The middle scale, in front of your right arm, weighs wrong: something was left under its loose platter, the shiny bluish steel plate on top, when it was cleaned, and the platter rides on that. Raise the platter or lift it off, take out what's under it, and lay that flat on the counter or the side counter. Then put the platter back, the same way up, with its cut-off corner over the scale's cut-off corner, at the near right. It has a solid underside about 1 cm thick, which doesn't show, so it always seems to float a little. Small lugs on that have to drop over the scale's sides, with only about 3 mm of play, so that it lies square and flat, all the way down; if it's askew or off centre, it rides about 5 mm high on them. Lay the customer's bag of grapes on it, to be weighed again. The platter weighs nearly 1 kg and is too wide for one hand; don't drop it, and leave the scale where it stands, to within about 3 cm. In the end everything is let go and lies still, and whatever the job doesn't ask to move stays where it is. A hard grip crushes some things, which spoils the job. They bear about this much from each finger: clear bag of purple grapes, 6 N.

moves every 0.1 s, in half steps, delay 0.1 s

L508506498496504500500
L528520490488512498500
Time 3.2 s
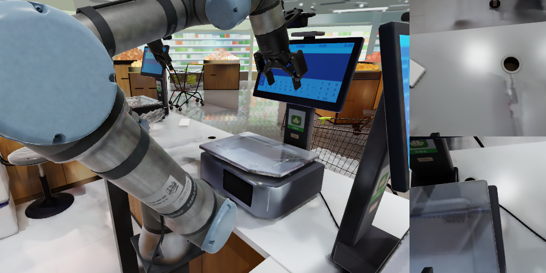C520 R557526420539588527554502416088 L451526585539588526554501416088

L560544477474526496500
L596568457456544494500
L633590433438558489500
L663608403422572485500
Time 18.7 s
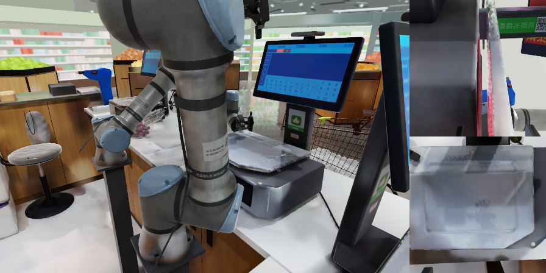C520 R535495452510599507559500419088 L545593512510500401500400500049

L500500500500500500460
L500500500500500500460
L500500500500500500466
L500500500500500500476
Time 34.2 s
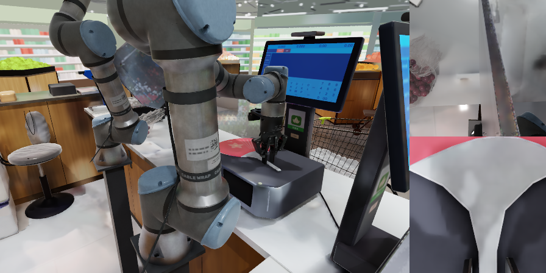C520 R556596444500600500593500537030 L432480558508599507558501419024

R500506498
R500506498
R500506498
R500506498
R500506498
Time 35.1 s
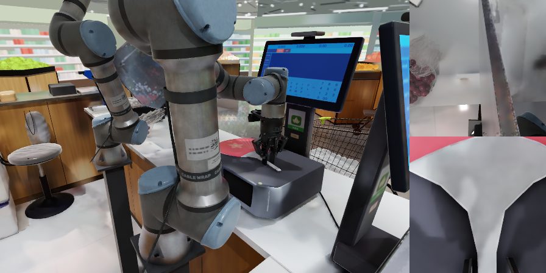C520 R557597444500600500593500537030 L432480558508599507558501419024

R500498500
R500496500
R500494500
R500492500
R500490500
R502490502
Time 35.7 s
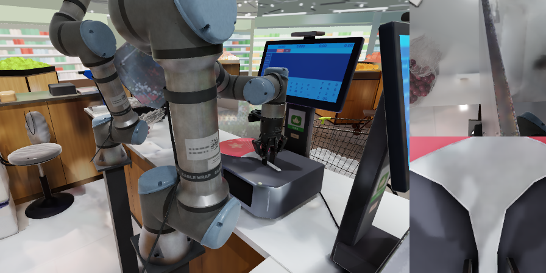C520 R556597443500600500593500538030 L432480558508599507558501419024

R502492502502500500470
R502494502502500498470
R500494502502500498470
R500494502
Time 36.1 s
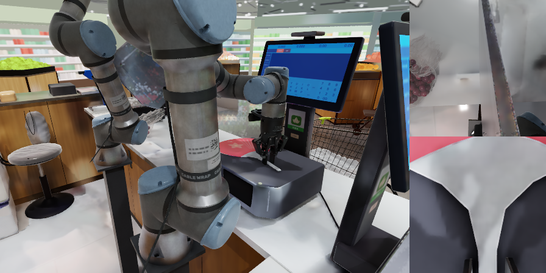C520 R557596443500600500593500538022 L432480558508599507558501419024

R500496500500500500486
R500498500500500500486
R500500500500500500486
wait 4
R500460500
R500420500
R500422500
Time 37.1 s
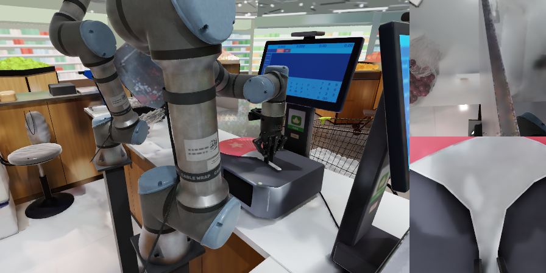C520 R557595444500600500593500538015 L432480558508599507558501419024

R500438500
R500462500
R500480500
R500492500
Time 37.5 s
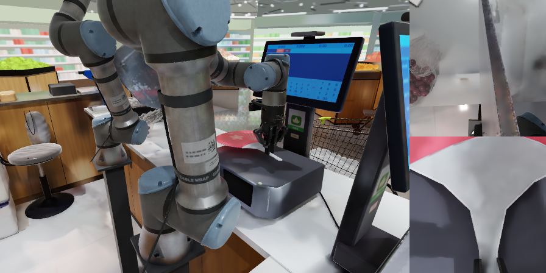C520 R557586444500600501593500538015 L432480558508599507558501419024

hold
R500506500
R500508500
R500508500
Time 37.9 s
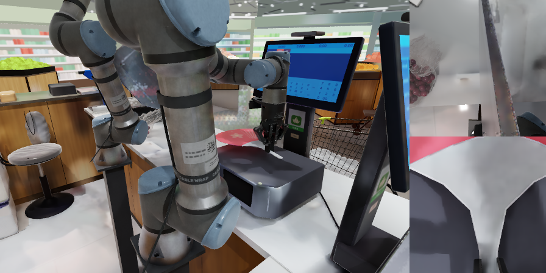C520 R557585444500600501593499538015 L432480558508599507558501419024

R500508500
R500506498
R500504498
hold
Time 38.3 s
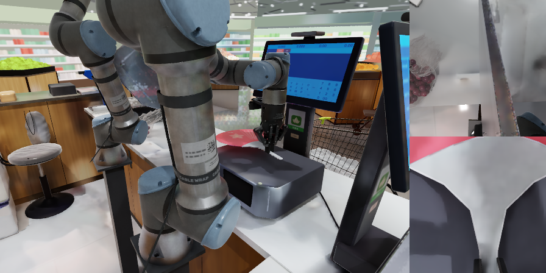C520 R557586444500600501593499538015 L432480558508599507558501419024

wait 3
R494498518
R473500564
R439500629
R390502699
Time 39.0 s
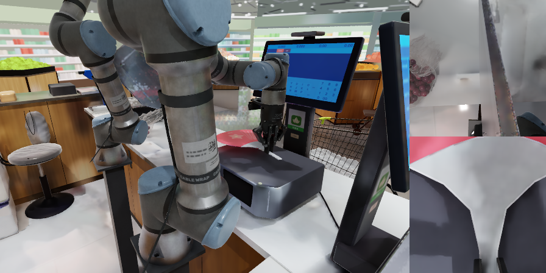C520 R556586446500600500593500538015 L432480558508599507558501419024

R402502675
R356506711
R310510730
R336508687
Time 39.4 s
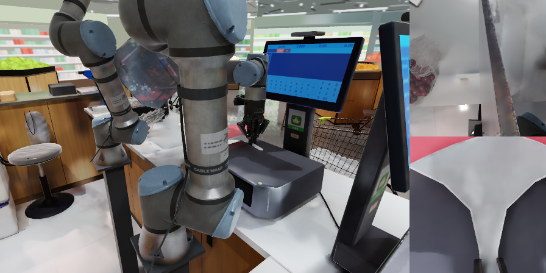C520 R543587468500600500593500538015 L432480558508599507558501419024

R296512696500498500490
R345508639
R317510640
R311512626
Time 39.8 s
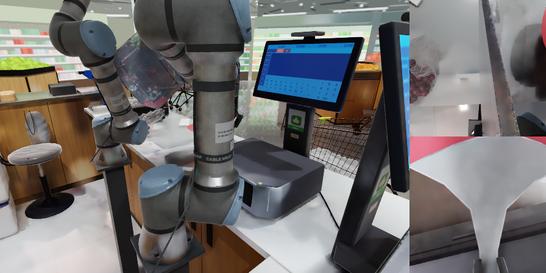C520 R522588491500600500592500538014 L432480558508599507558501419024

R329510605
R373508575
R420504545
R456502524
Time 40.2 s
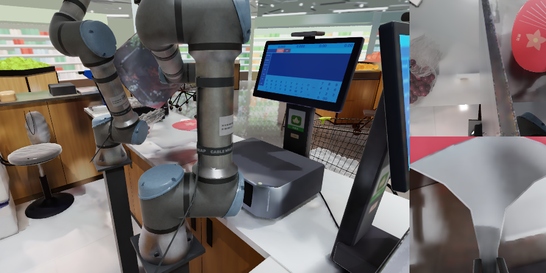C520 R502589503500600500592500539014 L432480558508599507558501419024

R478500514
R488498508
R494498504
hold
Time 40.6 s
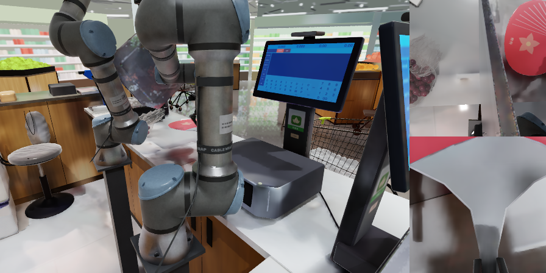C520 R498590506500600500592500538014 L432480558508599507558501419024

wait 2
R504500498
R504500498
R504500498
hold
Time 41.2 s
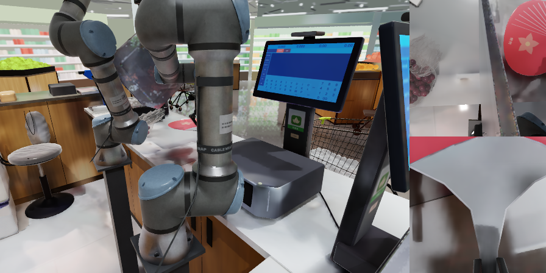C520 R498590506500600500592500538014 L432480558508599507558501419024

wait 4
R498522504
R498576510
R498644514
R498702508
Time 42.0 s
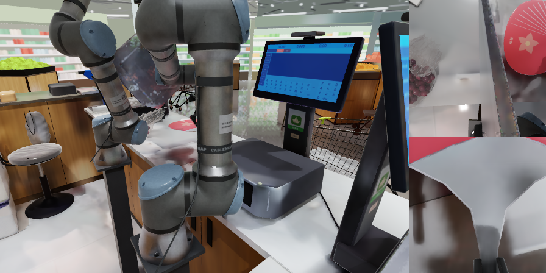C520 R498592506500600500592500538014 L432480558508599507558501419024

R500724498
R500696490
R500640488
R500586490
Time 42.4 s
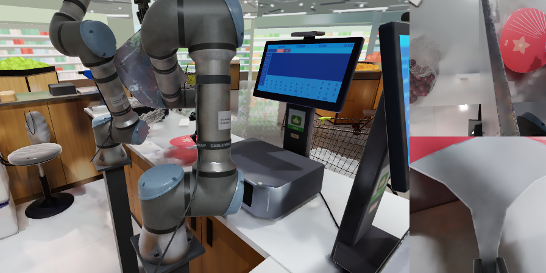C520 R498616507500600500592500538014 L432480558508599507558501419024

R500546494
R498522496
R498510498
hold
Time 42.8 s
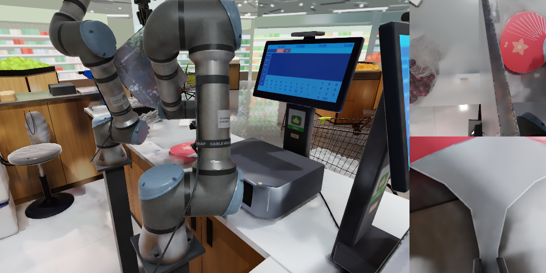C520 R498625506500600500592500538014 L432480558508599507558501419024

R500496500
R500492502
R500492502
R500492502
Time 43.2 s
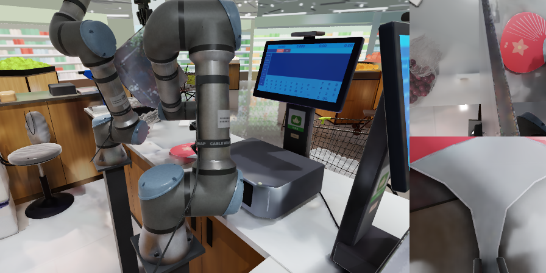C520 R498626505500600500592500538014 L432480558508599507558501419024

R500492504
R500494502
hold
hold
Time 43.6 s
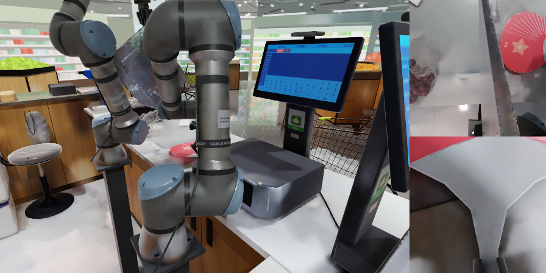C520 R498625506500600500592500538014 L432480558508599507558501419024

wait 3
R500514500
R500526500
R500530498
R500526498498500502526
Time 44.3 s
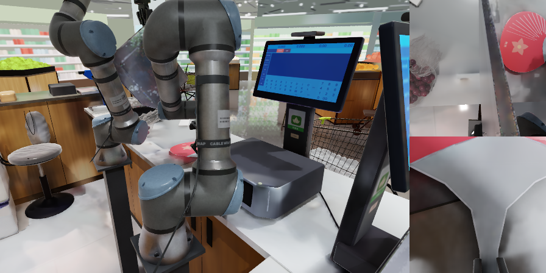C520 R498625506500600501592500538014 L432480558508599507558501419024

R500518498498500502526
R500510498498500502526
R500506498498500500526
R500504498498500500515
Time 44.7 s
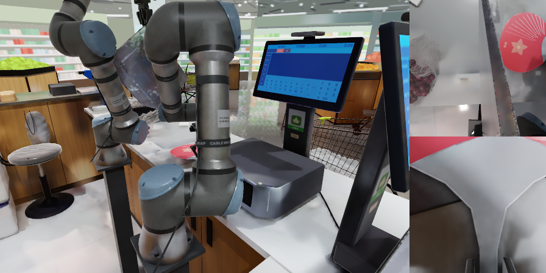C520 R498628506500600500592500538033 L432480558508599507558501419024

hold
hold
hold
hold
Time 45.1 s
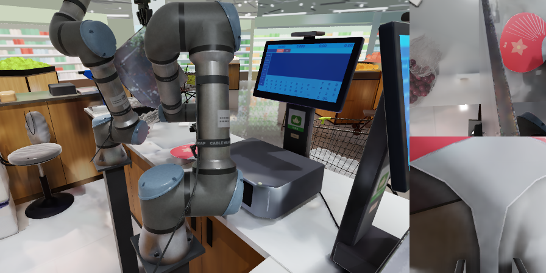C520 R498628506500600499592501538040 L432480558508599507558501419024

hold
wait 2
R500462500500500500540
R500424500500500500540
R500388502502500500540
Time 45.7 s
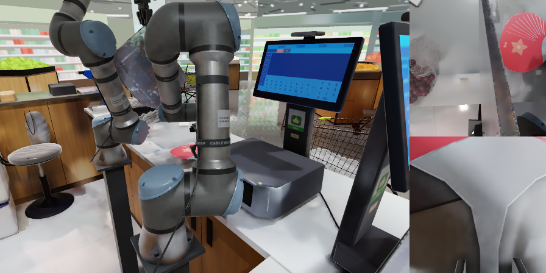C520 R498627506500600499592501538041 L432480558508599507558501419024

R500364502502500500540
R500352500502500500530
R500346500500500500515
R514344478502514500507
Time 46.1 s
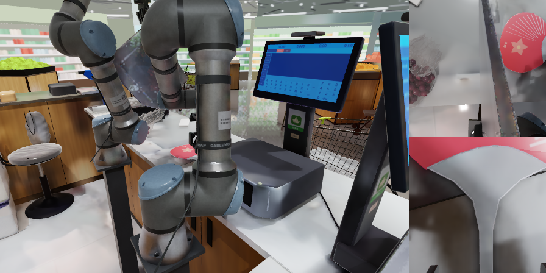C520 R498612506500600499592500538081 L432480558508599507558501419024

R526342458502528500507
R539340440504540498500
R549340428506550498500
R539378442504540498500
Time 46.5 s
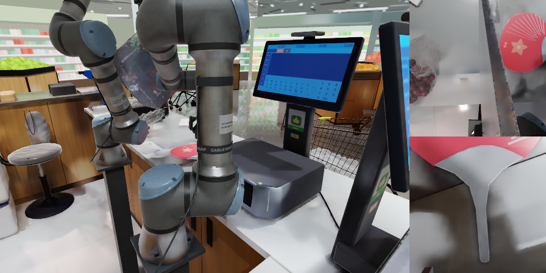C520 R500594502500600500595500530087 L432480558508599507558501419024

R541378438504542498500
R543376436504544500500
R547364428506550500500
R551352422506554498500
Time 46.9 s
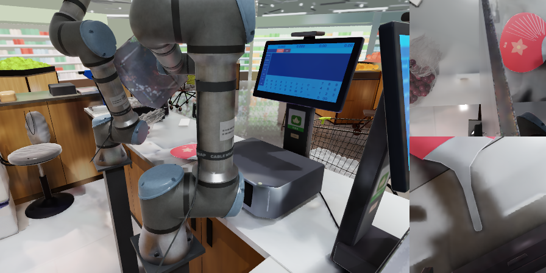C520 R506578495501600502599499512087 L432480558508599507558501419024

R553346418506556498500
R543382436504544498500
R543380436504544498500
R543378434504544498500
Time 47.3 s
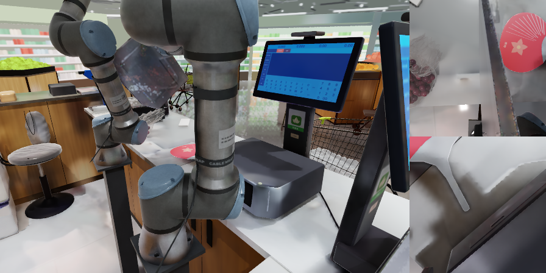C520 R511561486502600504599498490087 L432480558508599507558501419024

R547364428506550498500
R551352422506554498500
R553346418506556500500
R541382436506544500500
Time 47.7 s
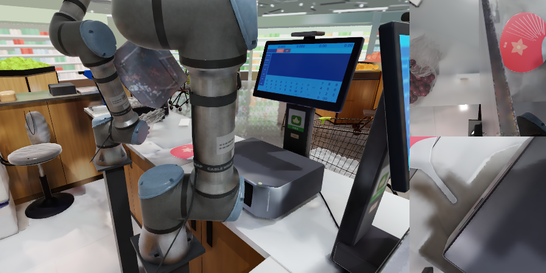C520 R516548479504600505596498473087 L432480558508599507558501419024

R543380436506544500500
R543378434506544498500
R547364428504550498500
R551354422504554498500
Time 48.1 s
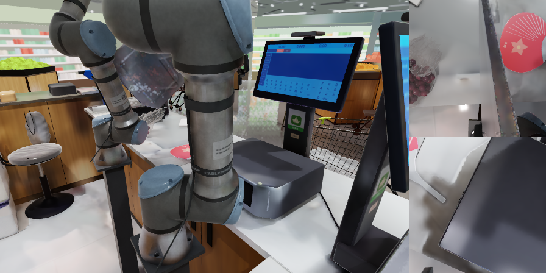C520 R521532471505600506589498455087 L432480558508599507558501419024

R553346418506556498500
R541382436504544500500
R541380434504544500500
R543378434504544500500
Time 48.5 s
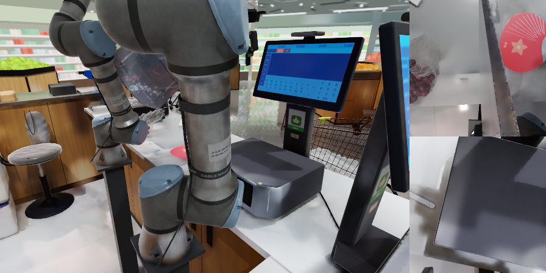C520 R528513461507600507576499435087 L432480558508599507558501419024

R547366428504550498500
R539394442504540498500
R526426458504528498500
R514458476502516500500
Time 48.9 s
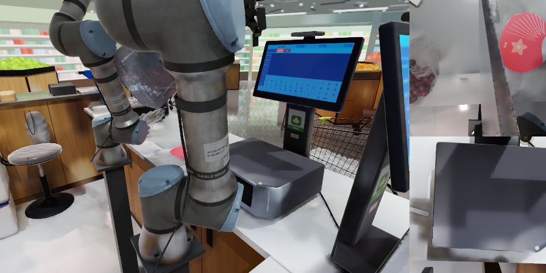C520 R533499454509599507563500422087 L432480558508599507558501419024

R508478488502508500500
R504490494
R502496498
hold
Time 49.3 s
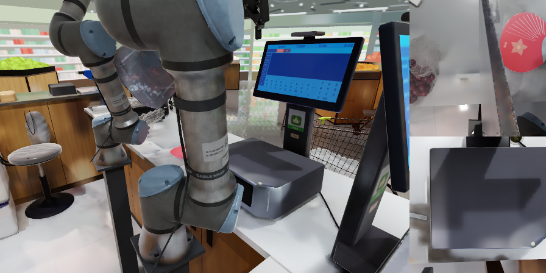C520 R535495452510599507559500419087 L432480558508599507558501419024

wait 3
L508504502496502500490
L532520508486512498490
L570546519470526494490
L616576523452544490490
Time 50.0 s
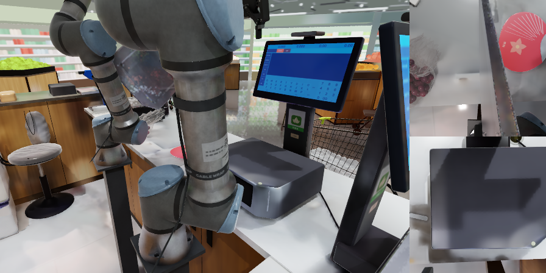C520 R535495451509599508558501419087 L432480559508600506558501418024

L664608523432560485490
L708638514412572479490
L672614505426558483490
L698630486414560479490
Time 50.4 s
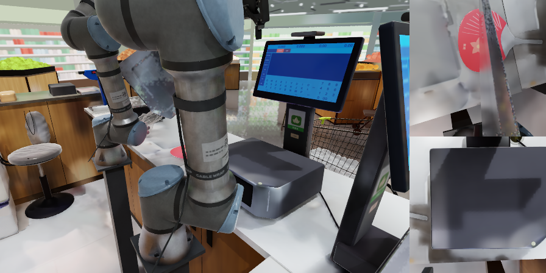C520 R535495452509599508558501419087 L450492562511597478537475410024

L722648464404560475490
L680620464420546481490
L711644442408546477490
L731666418398542479490
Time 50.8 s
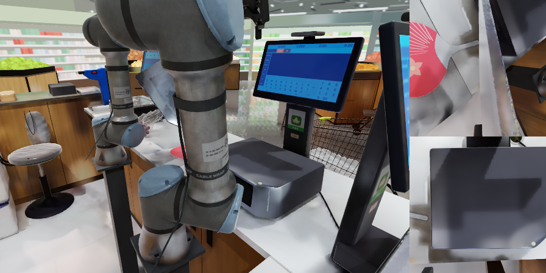C520 R535495452509599508558501419087 L475508560510581443511442419024

L687636428418530483490
L709664404408526485490
L651622423434516489490
L673654400424512491490
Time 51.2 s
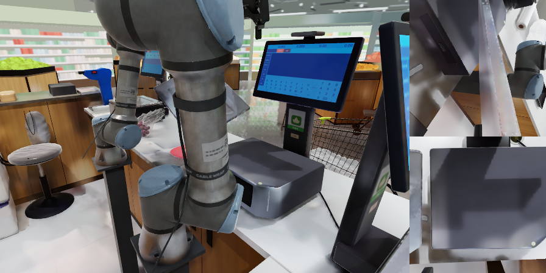C520 R535495452509599508558501419087 L499526551504554416495416446024

L687686374420506495490
L651656393436502499490
L659686371434498503490
L611638403454496506490
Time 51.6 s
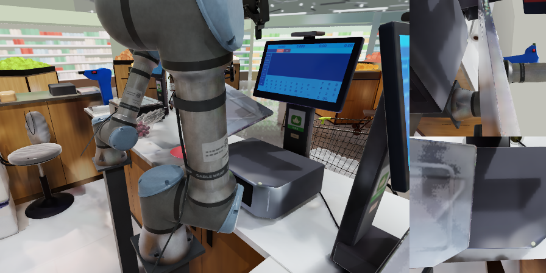C520 R535495452509599507558501419087 L520545539502526404490404473024

L615664385452494508490
L611682375456490512490
L585648397466492510490
L577656393468490512490
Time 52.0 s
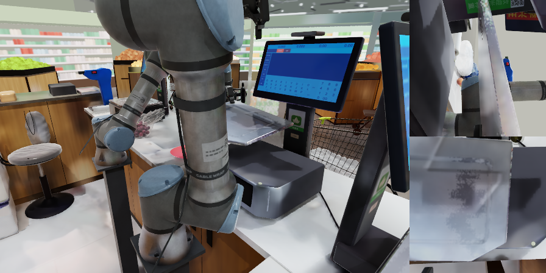C520 R535495452509599508558501419087 L534564525504507400493400493024

L561642403474490512490
L547618418480492512490
L531584442486494510490
L516552464492496506490
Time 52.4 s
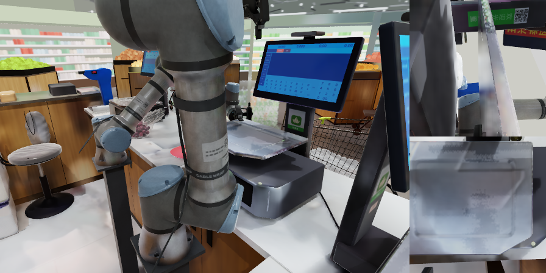C520 R535495452509599508558501419087 L543581514508496400497400504024

L508528480496498504490
L502514490
L500506494
L500504496
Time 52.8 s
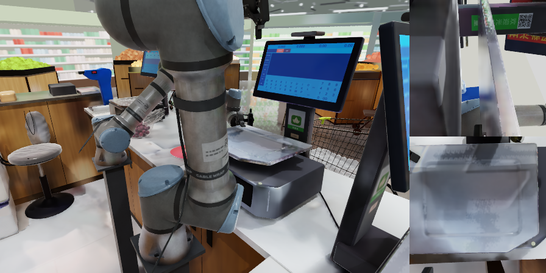C520 R535495452509599508558501419087 L544586511509494401499400506024

hold
hold
hold
hold
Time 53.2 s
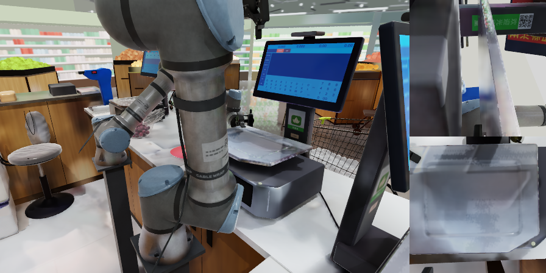C520 R535495452509599508558501419087 L544586510509493401499400507024

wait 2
L500504502
L500510502
L500514502
L500518502
L500518502
L500518502
L500516502
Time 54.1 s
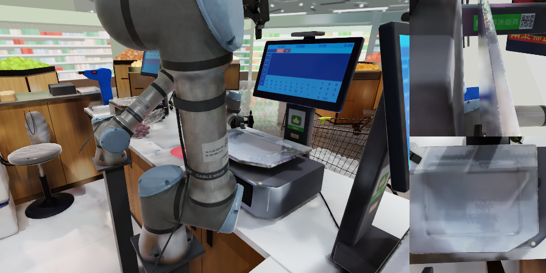C520 R535495452509599508558501419087 L544588510509493401499400507024

L500516502
L500514502
L500512502
L500512502
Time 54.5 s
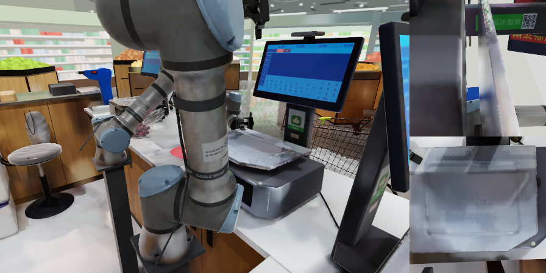C520 R535495452509599508558501419087 L544590510509493401499400507024

L500510502
L500510502
L500510502
L500510502
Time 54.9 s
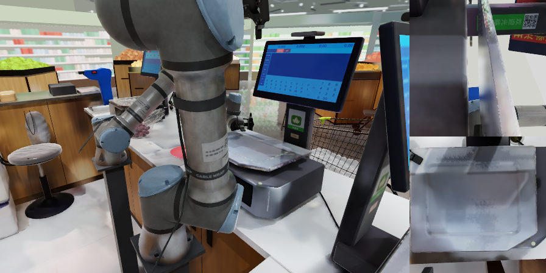C520 R535495452509599508558501419087 L544591510509493401499400507024

L500510502
L500508502
L500508502
L500508502
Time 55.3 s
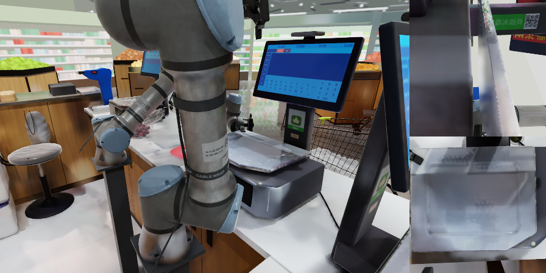C520 R535495452509599508558501419087 L544592510509493401499400507024

L500508502
L500508502
L500506502
L500504502
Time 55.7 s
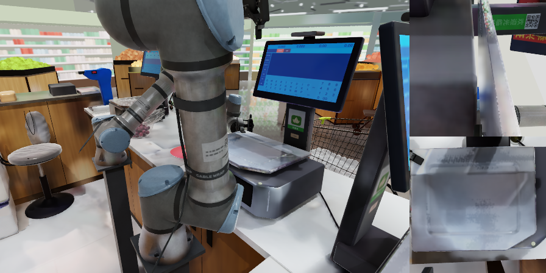C520 R535495452509599508558501419087 L544593510509493401499400507024

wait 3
L500502500
L500504500
L500504500500502500531
L500504500500502500531
